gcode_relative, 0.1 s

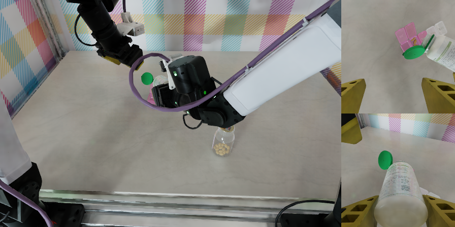R 331 42 115, 82 42 -39, 46 -89 2, 49. L 392 165 158, 28 -24 -93, -55 -83 6, 70. Camera -150 5 479, 72 5 -69, 5 -100 -1

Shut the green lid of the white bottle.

T1 G91 G1 X-1.6 Y-2.4 Z9.0 A6.1 B1.6 C0.4 S39.0
T2 G91 G1 X-6.0 Y-0.6 Z6.9 A-4.4 B-1.1 C7.1 S79.2
